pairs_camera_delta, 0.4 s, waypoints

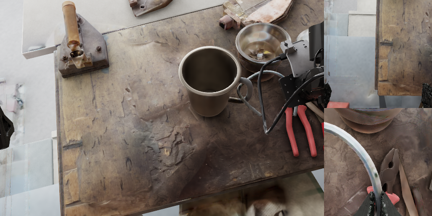R 307 -44 704, 8 2 100, 95 -32 -7, 8. L -290 43 480, 1 2 100, 97 -26 0, 94. Camera 712, -12 -50 -86

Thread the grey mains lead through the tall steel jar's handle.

R: position x=-27 y=+18 z=+37 rotation rx=-9.3 ry=-21.1 rz=-15.2 grip=-7 | L: position x=+0 y=+0 z=+0
